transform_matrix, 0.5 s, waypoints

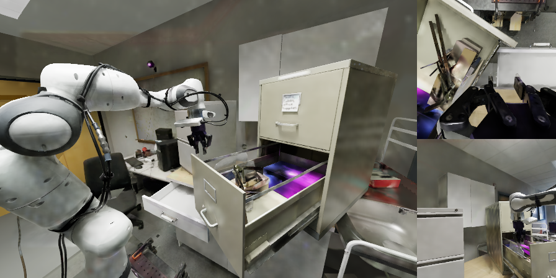R 427 -107 413, -2 -8 -100, -4 100 -7, 40. Camera -86 -495 639, 81 54 -24, 54 -84 -5
matrix: -0.999 -0.042 -0.017 0.427 -0.041 0.996 -0.075 -0.107 0.020 -0.074 -0.997 0.413; gripper: 0.040

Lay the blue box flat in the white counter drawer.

matrix: -0.971 0.225 0.081 0.433 0.239 0.929 0.283 -0.238 -0.012 0.294 -0.956 0.414
